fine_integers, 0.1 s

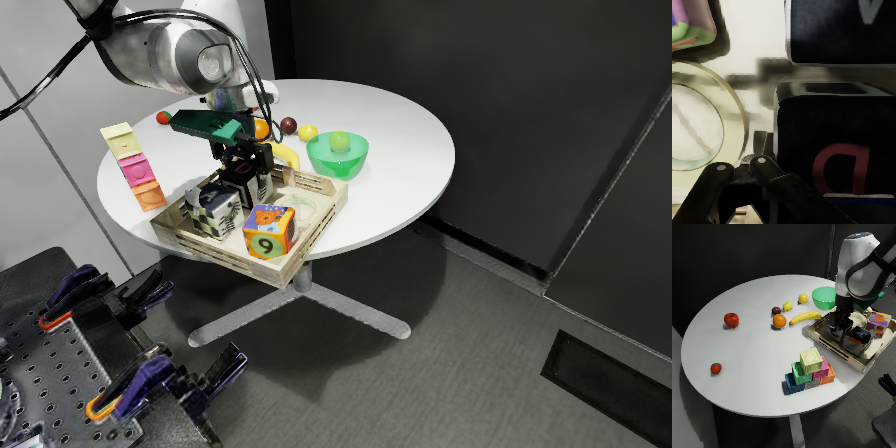R 534 128 61, -3 1 -100, -26 97 1, 76. Camera 206 -426 480, 55 50 -67, 66 -75 -2
53406,12803,6110,4032,-30914,-169,7616

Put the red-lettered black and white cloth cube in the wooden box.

54783,13608,5731,4061,-31141,-61,3620
